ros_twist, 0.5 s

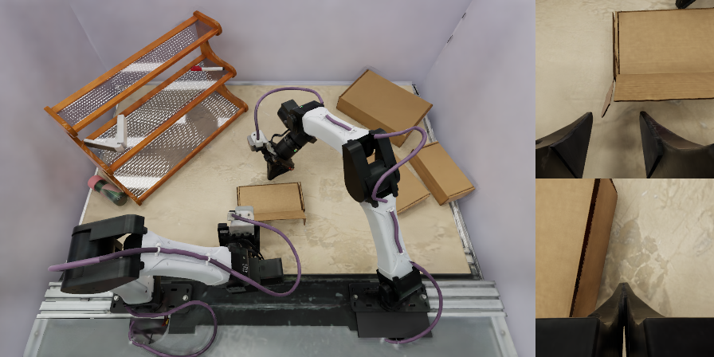R 349 1 38, -36 67 -65, 93 31 -20, 0. L 166 83 63, 91 7 -42, 6 -100 -4, 48. Camera -114 13 861, 48 -1 -88, 0 -100 1

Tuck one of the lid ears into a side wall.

right_twist: {linear: {x: 0.000, y: 0.000, z: 0.000}, angular: {x: 0.00, y: 0.00, z: 0.00}}
right_gripper: {position: 0.000}
left_twist: {linear: {x: 0.002, y: 0.001, z: -0.001}, angular: {x: 0.00, y: 0.00, z: 0.00}}
left_gripper: {position: 0.048}
